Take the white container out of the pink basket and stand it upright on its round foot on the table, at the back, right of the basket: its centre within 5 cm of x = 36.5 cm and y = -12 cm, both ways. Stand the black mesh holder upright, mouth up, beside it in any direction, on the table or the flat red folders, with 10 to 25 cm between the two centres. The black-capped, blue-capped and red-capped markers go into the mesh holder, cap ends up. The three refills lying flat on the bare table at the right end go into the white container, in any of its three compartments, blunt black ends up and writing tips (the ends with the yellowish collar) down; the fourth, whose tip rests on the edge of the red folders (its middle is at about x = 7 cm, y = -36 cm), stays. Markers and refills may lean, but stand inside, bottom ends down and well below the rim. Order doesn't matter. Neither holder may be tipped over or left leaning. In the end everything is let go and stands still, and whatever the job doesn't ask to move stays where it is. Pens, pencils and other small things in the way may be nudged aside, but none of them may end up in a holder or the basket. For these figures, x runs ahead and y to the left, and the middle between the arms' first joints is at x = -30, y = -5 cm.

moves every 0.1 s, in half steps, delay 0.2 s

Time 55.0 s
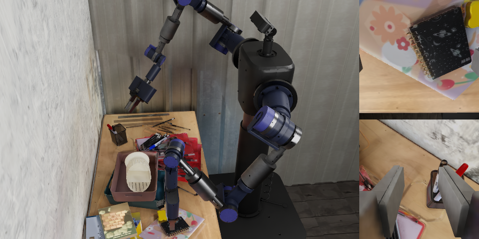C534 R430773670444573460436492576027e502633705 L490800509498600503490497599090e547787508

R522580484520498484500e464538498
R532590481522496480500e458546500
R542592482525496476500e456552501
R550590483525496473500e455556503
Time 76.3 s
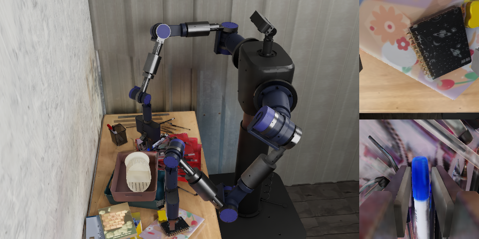C534 R457826658500600501424500564016e476675704 L490800509498600503490497599090e547787508

R496502496
R496500496
R496500496
R496502496
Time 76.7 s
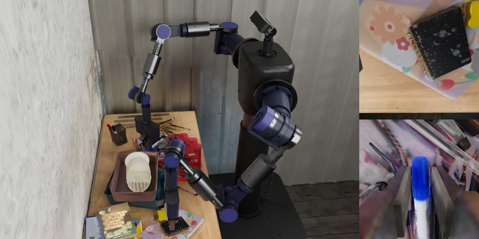C534 R456826657500600501424500564016e476676704 L490800509498600503490497599090e547787508

R496502496
R496500496
R496500496
R496502496
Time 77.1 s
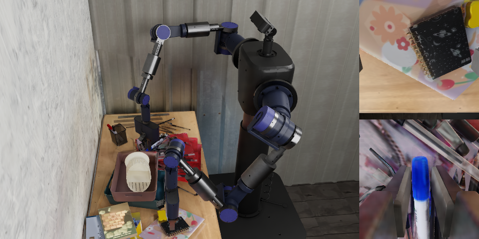C534 R455826656500600501424500564016e476676703 L490800509498600503490497599090e547787508

R496502496
R496500496
hold
R500502498500500500514
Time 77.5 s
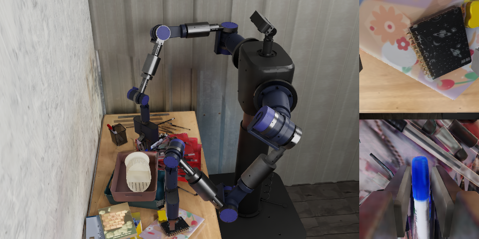C534 R454826655500600501424500564016e476677703 L490800509498600503490497599090e547787508

hold
R500500500500500500494
R500500500500500500489
R500500500500500500495
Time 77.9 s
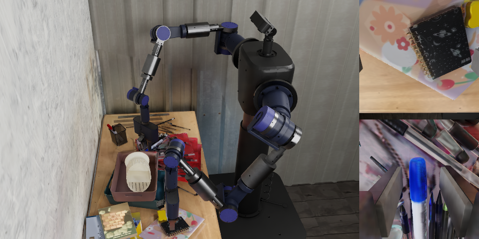C534 R454827655500600500423500564027e476677703 L490800509498600503490497599090e547787508

hold
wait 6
R500504498
R502510498
R502512500
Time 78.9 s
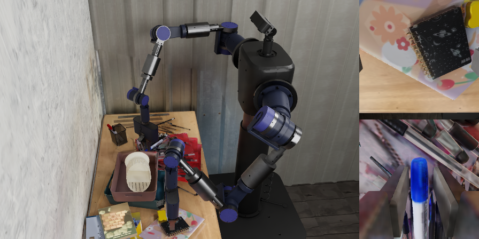C534 R454827655500600500423500564020e476677703 L490800509498600503490497599090e547787508

R502510500
R500500500
R500500500
R504492502
